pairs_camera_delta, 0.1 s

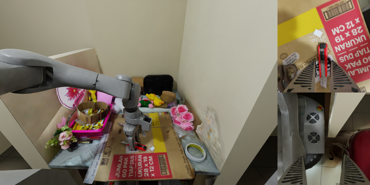R 326 613 379, 3 67 74, 100 -5 0, 119. L -21 288 624, 5 89 46, -38 44 -81, 46. Base. Camera 567, -5 -89 -46

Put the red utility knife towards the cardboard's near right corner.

R: position x=+0 y=+0 z=+0 | L: position x=+0 y=+1 z=+0 rotation rx=+0.0 ry=-0.1 rz=+0.0 grip=-11 | base forward=+0 left=+0 turn_left=+0.0
